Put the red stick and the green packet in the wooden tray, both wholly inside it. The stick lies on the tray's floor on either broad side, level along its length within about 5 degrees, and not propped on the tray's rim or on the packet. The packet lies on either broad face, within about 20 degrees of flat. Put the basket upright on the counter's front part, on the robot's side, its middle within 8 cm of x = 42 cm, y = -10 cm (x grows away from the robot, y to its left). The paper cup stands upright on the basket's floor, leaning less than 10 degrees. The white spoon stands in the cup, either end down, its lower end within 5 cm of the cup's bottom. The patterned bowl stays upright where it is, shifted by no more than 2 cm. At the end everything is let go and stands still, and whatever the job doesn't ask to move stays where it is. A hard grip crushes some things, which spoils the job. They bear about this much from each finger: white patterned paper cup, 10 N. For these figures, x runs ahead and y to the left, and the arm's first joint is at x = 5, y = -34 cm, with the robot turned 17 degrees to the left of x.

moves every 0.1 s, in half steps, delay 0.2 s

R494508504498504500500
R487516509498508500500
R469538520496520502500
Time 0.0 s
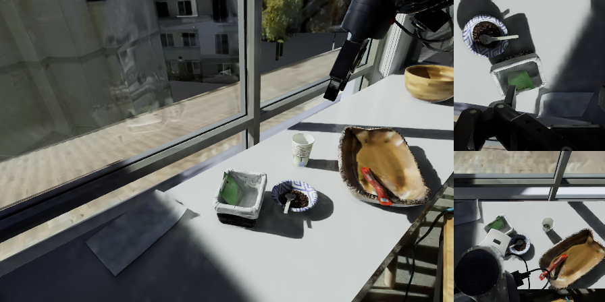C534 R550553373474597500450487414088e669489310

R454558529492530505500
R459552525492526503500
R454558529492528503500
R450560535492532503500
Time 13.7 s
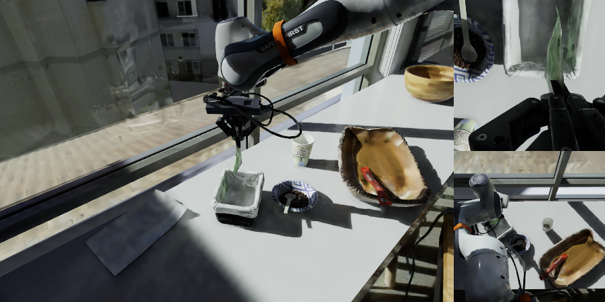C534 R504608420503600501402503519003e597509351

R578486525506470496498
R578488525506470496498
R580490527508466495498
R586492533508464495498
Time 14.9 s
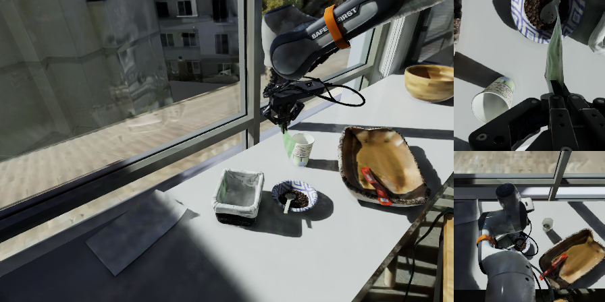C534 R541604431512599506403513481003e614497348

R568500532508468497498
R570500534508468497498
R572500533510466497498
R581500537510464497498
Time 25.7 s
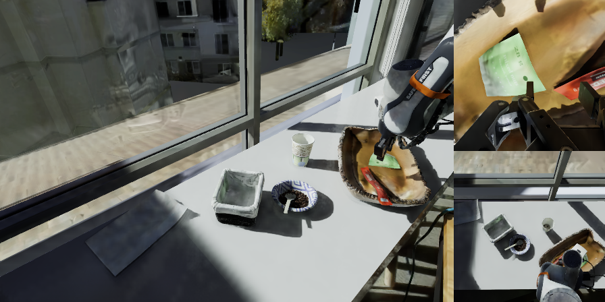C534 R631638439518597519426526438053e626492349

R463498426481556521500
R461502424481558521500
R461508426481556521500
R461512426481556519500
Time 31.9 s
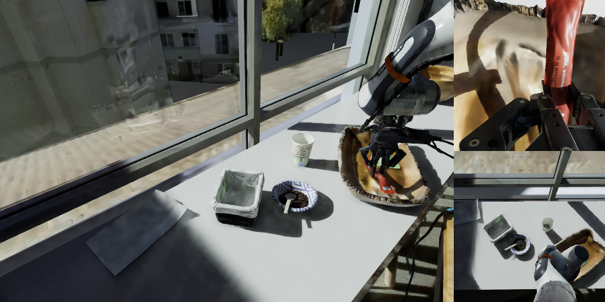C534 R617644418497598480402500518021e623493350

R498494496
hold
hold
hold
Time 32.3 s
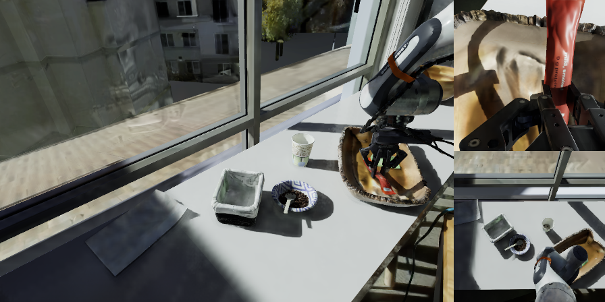C534 R616643416497598480402501518021e624492348

R502502502
R502504502
R502504502
R502504502
R502502504
R502502504
R502502504
R502502504
R502502504
R502502504
R502502504
R502502504
R500502504
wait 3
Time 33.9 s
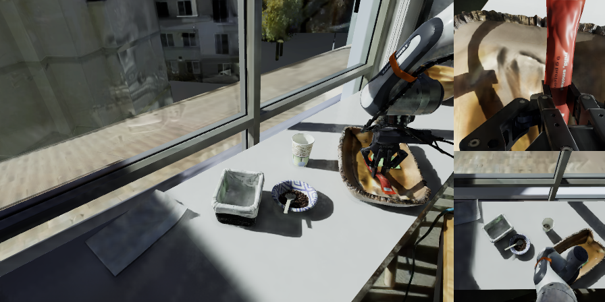C534 R617643416497598480402501519021e625492348

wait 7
R501502510502502500490
R503504520
R505510548508506499490
R509514574512510499490
R512520591516510497490
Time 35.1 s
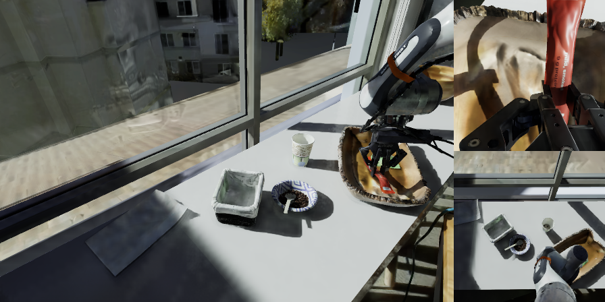C534 R616643418497598481402501519021e624493349

R514524599518510495490
R514524593516508495490
R514528591516508495490
R512528587514508497490
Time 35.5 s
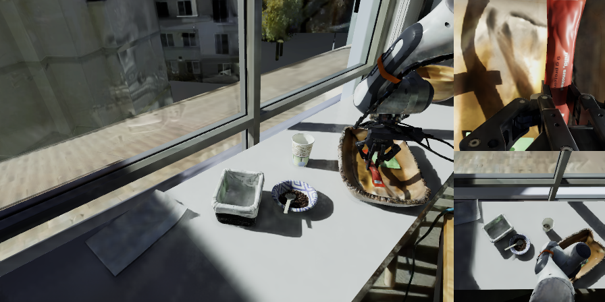C534 R617644430498599489403501525021e618497353

R511526575512508497490
R510530561510506499490
R509532550508504499490
R507532540508502501490
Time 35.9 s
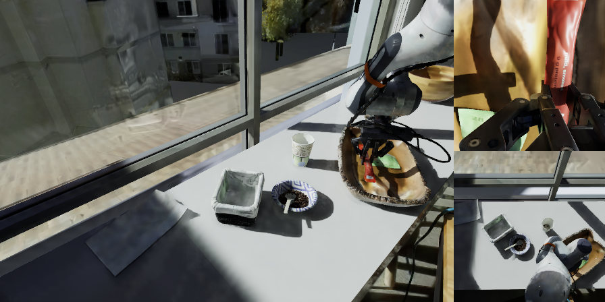C534 R619647440500600496404501529021e613501358

R506530528
R505526518
R503522512
R503520510
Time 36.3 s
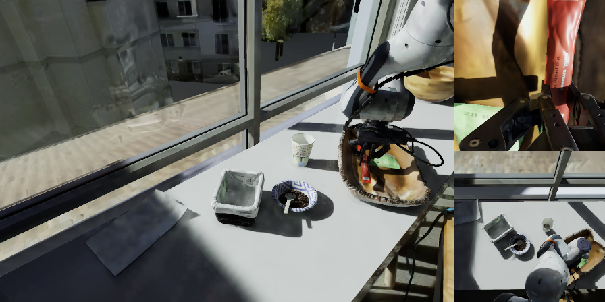C534 R619652445501600499405501531021e610506362

R503514510
R503512510
R503512510
R503508510
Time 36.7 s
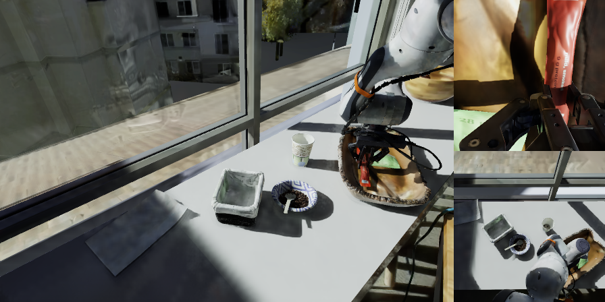C534 R620656445501600499405502531021e608508364

R503504510
R503500510502500502522
R501498510502500502522
R501498508502500502521
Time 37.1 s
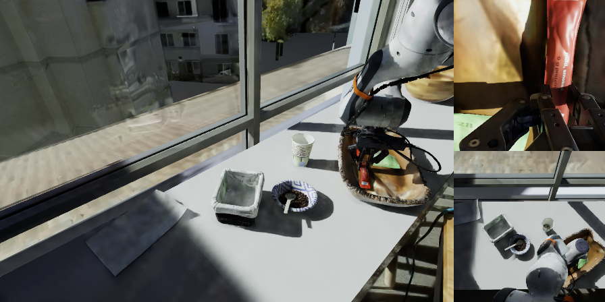C534 R620658445501600499405502531021e608509365

R500498506502500502513
hold
hold
hold
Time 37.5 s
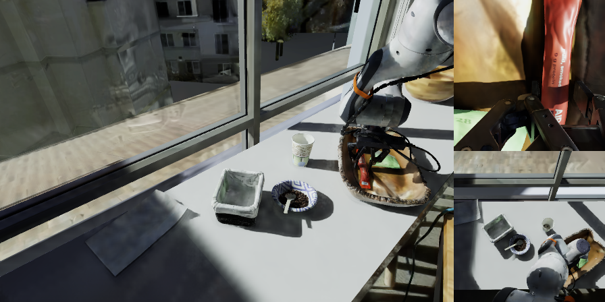C534 R620657446500600500405501531043e608509366

hold
R500486496
R502474496
R493442490
R487412483
R460384466498500502513
R434372444494502506513
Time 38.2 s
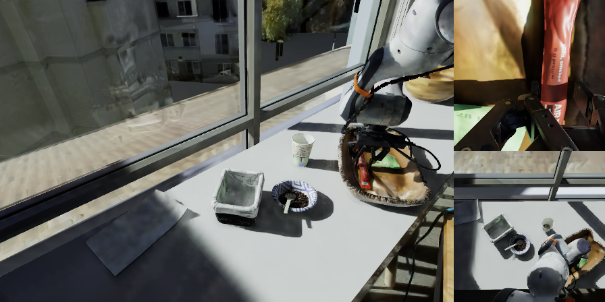C534 R620656447500600501405500530043e608509365

R405374424495502508510
R390384413493502508500
R394410411493502508500
R406432414491502509500
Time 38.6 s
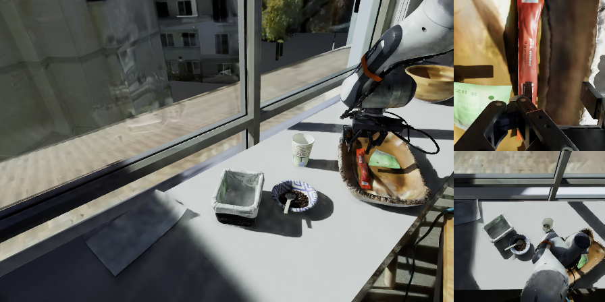C534 R610638447500600504404499528056e614499354

R421450421490502507500
R452468435490502503500
R452478439492502503500
R446486437492502501500
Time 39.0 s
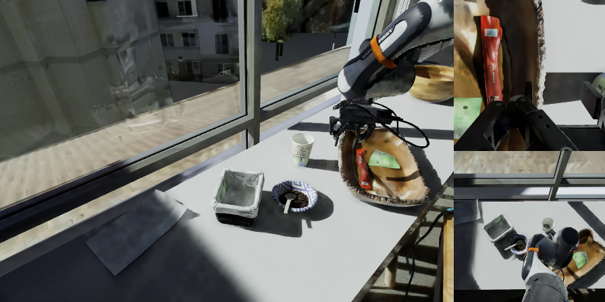C534 R594627440496600505404495527056e622492345

R434488434492502501500
R446492441494502500500
R442496440494502500500
R438500440494502500500
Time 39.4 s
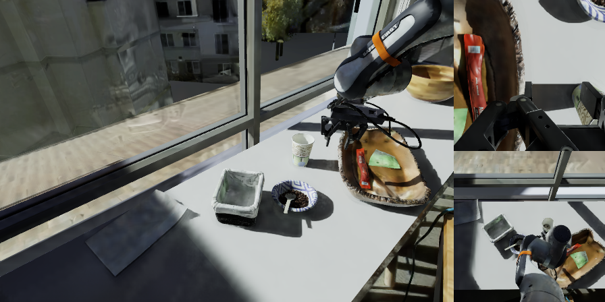C534 R584624435494600504404493527056e624491343

R428500438
R440502446496502500500
R435500450
R431500452498502502500
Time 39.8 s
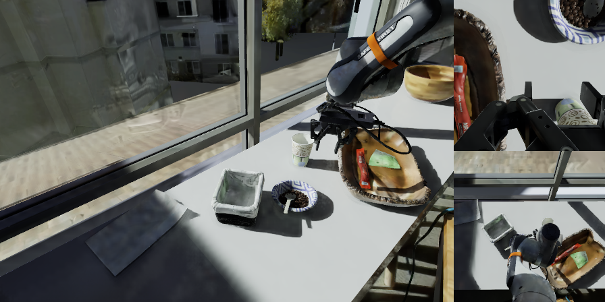C534 R574624428493600503404492526056e623491341

R421500451
R433502460
R431504460498502500500
R429506462
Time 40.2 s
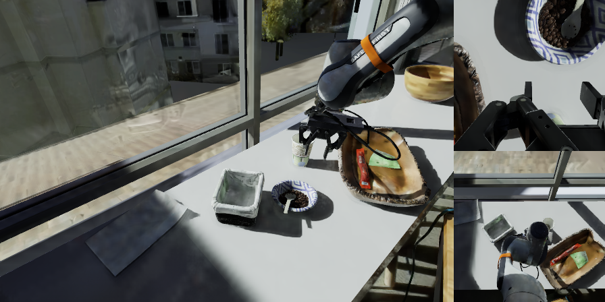C534 R563624422491600503403490524056e622491340

R421508459500504500500
R434510466
R432512464
R428512465500504498500
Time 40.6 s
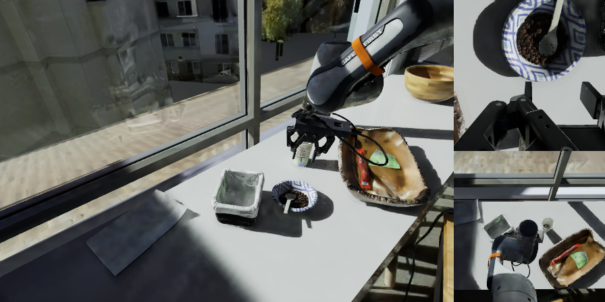C534 R554623417488599502403488523056e619491339

R419510461
R434510468502504498500
R432516468502504498500
R430522466
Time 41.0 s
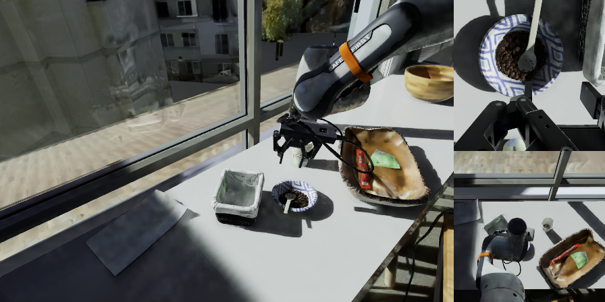C534 R542624412487599502404487523056e615493337

R424526465500504498500
R444524475
R451530479
R457532483
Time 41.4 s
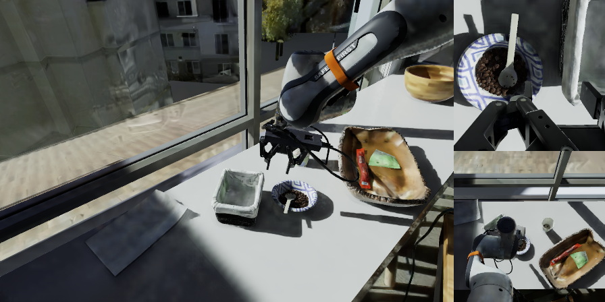C534 R530625406486599502403486522056e609495335

R459532483
R463530484
R469526488
R475524490
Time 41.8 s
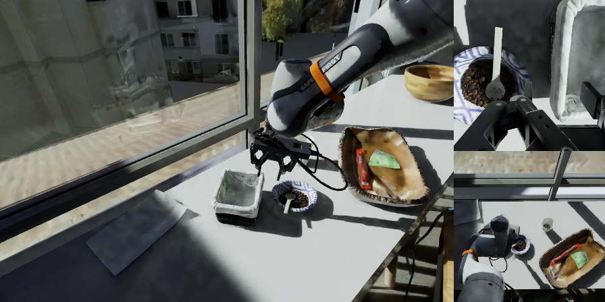C534 R524629403486599502403486522056e603499334

R479520491
R482518493
R484518493
R484518493
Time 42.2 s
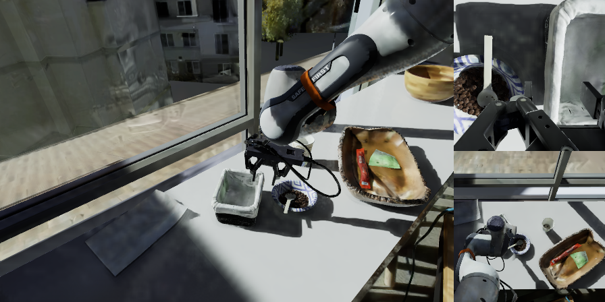C534 R520632402486599503403486522056e600501334

R486518493
R490514495
R494510496
R496506498
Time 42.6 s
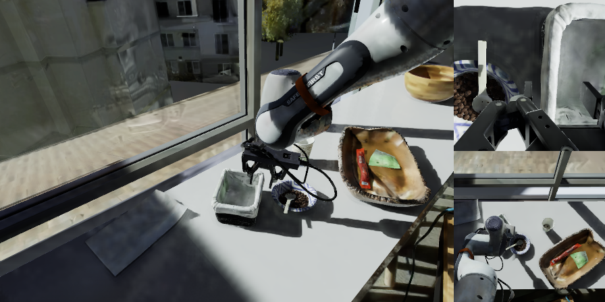C534 R518634401486599503403486522056e598502334

hold
hold
hold
hold
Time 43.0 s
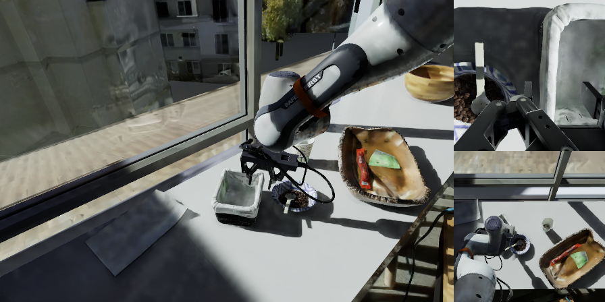C534 R518635401487599503404486523056e597503334

hold
hold
hold
hold
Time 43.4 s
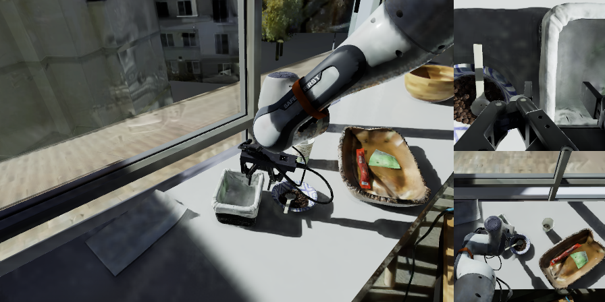C534 R517635401487599503404487524056e596504333

R502506500
R500512502
R498530504
R495546508
R491560511
R489568515
R489558517
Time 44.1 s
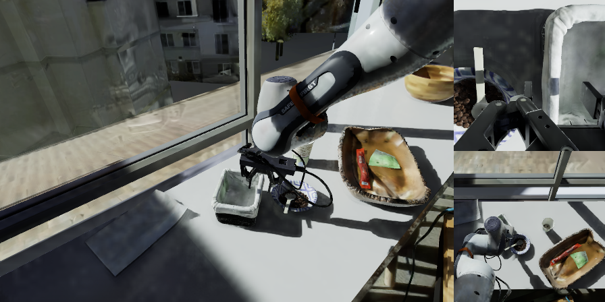C534 R517639400488599502404488525056e594505334

R489546517
R491526517502498506500
R491510515502498506500
R493500512502496506460
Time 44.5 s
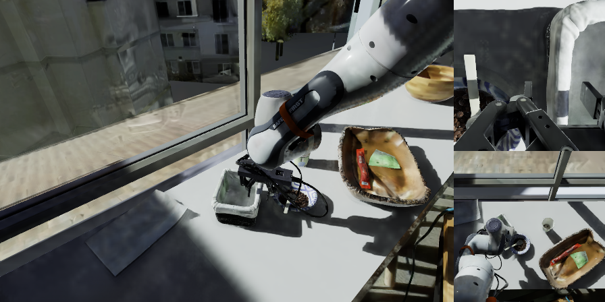C534 R517648401490599502404489526056e589510335

R495496510502496506460
R497496510502496506460
R499498510500496506460
R501498508500498504467
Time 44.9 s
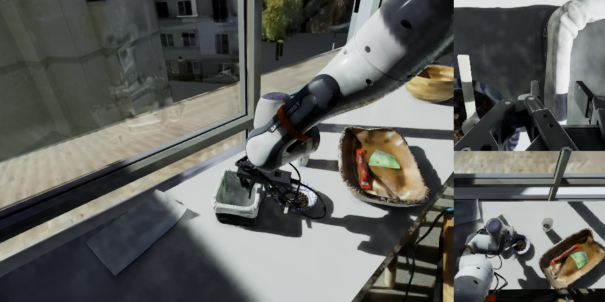C534 R516648401489599503404488526038e589511335

R502498504500498502476
R500498500500498502486
R500498496500500500493
R500486496500500500493
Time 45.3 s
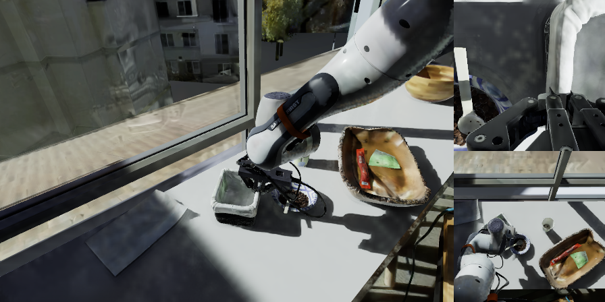C534 R516648403487599503404487525008e589511336

R502472498500500500493
R502450498
R502428496
R506422496
R511424491
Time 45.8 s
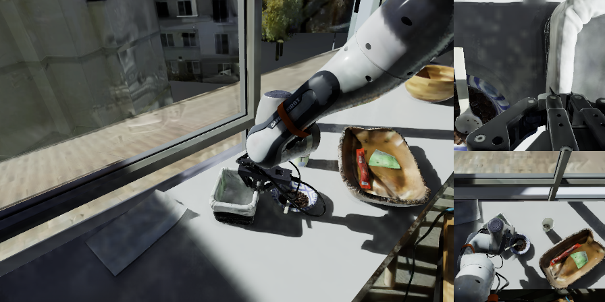C534 R515646403486599504404485524007e590510336

R517446487498504494493
R521466485498504494493
R523482485497504492493
R523490485497502492493
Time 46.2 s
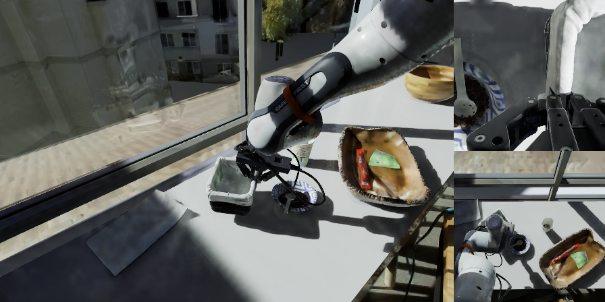C534 R513637404483599504404483523007e593506336

R521492487497502492493
R519490489497504492493
R513488489498504494493
R508490494
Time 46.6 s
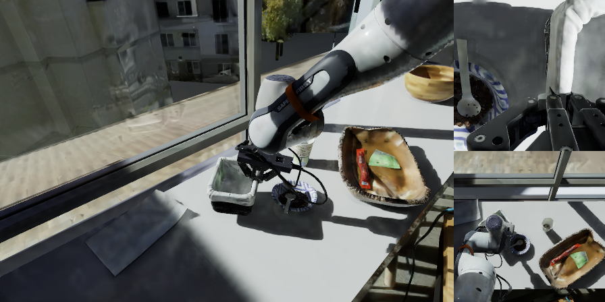C534 R515637403485599504404484523007e594505335

R504494496
hold
hold
hold
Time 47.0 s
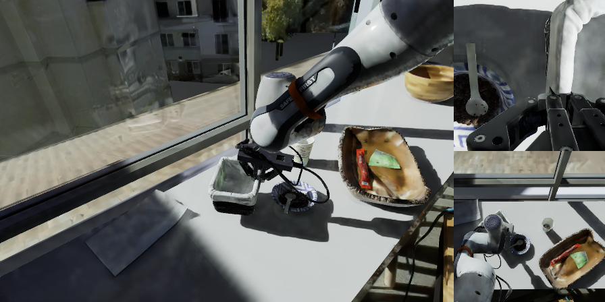C534 R516636402487599503404486525007e595504334

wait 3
R504494494500498500493
R509486485
R522472463500494500493
R534458442500490502493
R532460444500492502493
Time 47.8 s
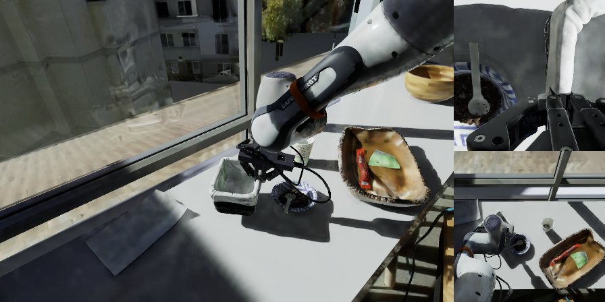C534 R517635401488599503404487524007e596503334

R540460433498492504493
R546466429500490504493
R551468425500490504493
R553476418502488506493
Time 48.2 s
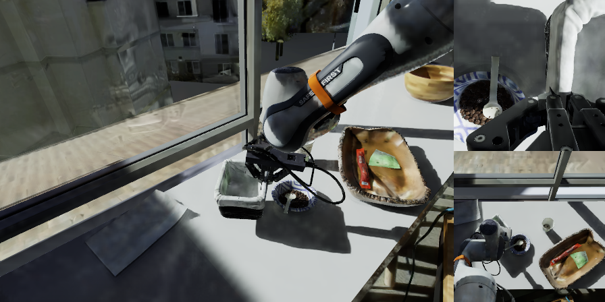C534 R521630393489599502403489519007e603498331

R553482414502488506493
R555486414501488508493
R540488437501492508493
R538488437501492508493
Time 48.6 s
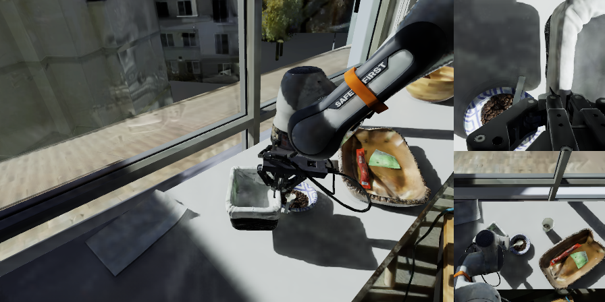C534 R529628381490599501401490513007e614492330

R538490437503492508493
R541492427503490508493
R530492442501492508493
R532494436501492510493
